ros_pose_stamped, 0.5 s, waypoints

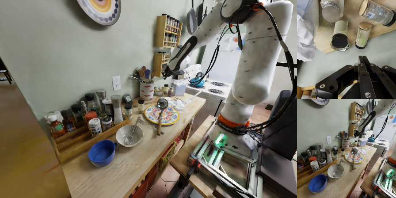R 615 -191 196, 50 -23 -84, 42 91 0, 4. Camera 7 633 457, 63 -63 -45, -69 -73 5
pose: {position: {x: 0.6149, y: -0.1909, z: 0.1964}, orientation: {x: 0.204, y: 0.936, z: -0.060, w: 0.280}}
gripper: {position: 0.0040}

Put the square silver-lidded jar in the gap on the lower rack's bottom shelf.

pose: {position: {x: 0.5724, y: -0.1933, z: 0.2001}, orientation: {x: 0.464, y: 0.854, z: -0.114, w: 0.208}}
gripper: {position: 0.0478}
